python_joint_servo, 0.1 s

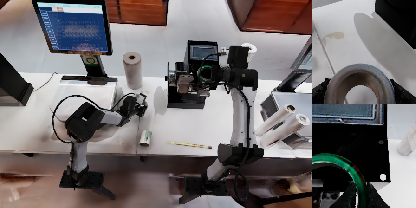R joints -1 95 121 -68 -2 -3, 420 -309 427, 75 2 -67, 4 -100 2, 14. L joints -32 117 57 29 -3 -1, 445 44 87, 74 -41 -53, -49 -87 0, 60. Camera -153 -41 1000, 55 0 -83, 5 -100 3
right.servo_j([-0.014, 1.657, 2.116, -1.180, -0.028, -0.051])
right.gripper.move(0.014)
left.servo_j([-0.552, 2.044, 0.986, 0.502, -0.049, -0.015])
left.gripper.move(0.060)

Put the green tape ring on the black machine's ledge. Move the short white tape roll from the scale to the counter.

right.servo_j([-0.027, 1.677, 2.172, -1.171, -0.005, -0.020])
right.gripper.move(0.000)
left.servo_j([-0.557, 2.076, 0.995, 0.546, -0.010, 0.011])
left.gripper.move(0.040)
